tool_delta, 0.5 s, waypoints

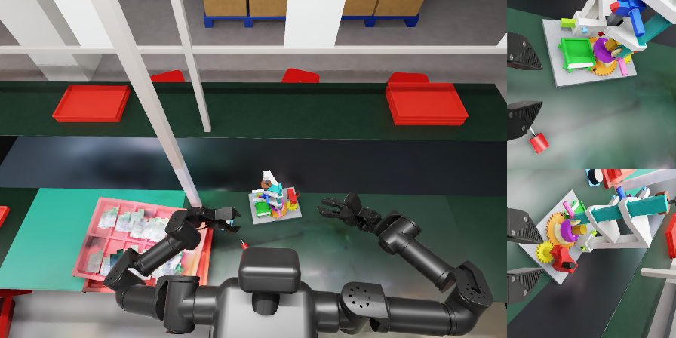R 276 1133 521, -62 59 51, 62 -2 78, 31. L -96 1183 469, 51 82 25, 1 29 -96, 40. Camera 1319, -2 85 53, 100 2 0

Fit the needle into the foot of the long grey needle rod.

R484494481496508506501 L504528513485481537501
